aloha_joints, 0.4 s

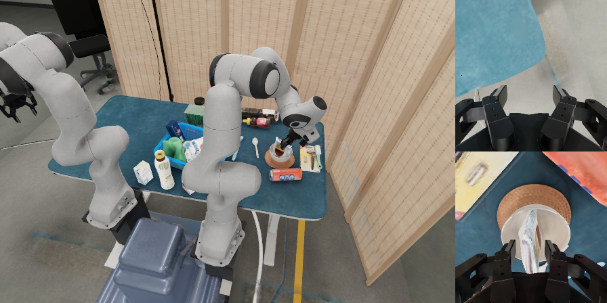R joints 11 16 -36 -134 47 139 17, 483 -422 109, 18 29 -94, -82 57 1, 39. L joints 41 -8 33 -130 6 123 136, 125 733 279, 0 0 -100, -94 33 0, 62. Camera -522 -440 1022, 67 22 -71, 31 -95 0
[0.721, -0.144, 0.582, -2.263, 0.097, 2.140, 2.370, 0.73, 0.200, 0.272, -0.627, -2.338, 0.829, 2.434, 0.305, 0.46]

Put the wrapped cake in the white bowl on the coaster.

[0.721, -0.144, 0.582, -2.263, 0.097, 2.140, 2.370, 0.73, 0.250, 0.150, -0.683, -2.296, 0.630, 2.349, 0.498, 0.59]
